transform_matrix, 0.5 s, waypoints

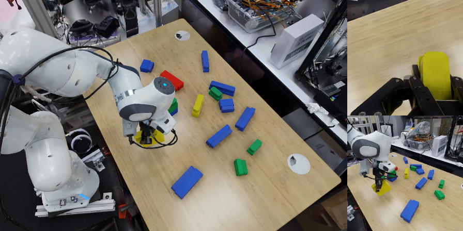R 283 59 84, -29 8 -95, 19 98 2, 32. Camera 244 -407 978, 19 50 -85, 94 -35 0
matrix: -0.936 0.192 -0.294 0.283 0.177 0.981 0.076 0.059 0.303 0.019 -0.953 0.084; gripper: 0.032

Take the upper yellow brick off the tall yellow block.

matrix: -0.968 0.198 -0.152 0.297 0.196 0.980 0.030 0.056 0.155 -0.001 -0.988 0.089; gripper: 0.000
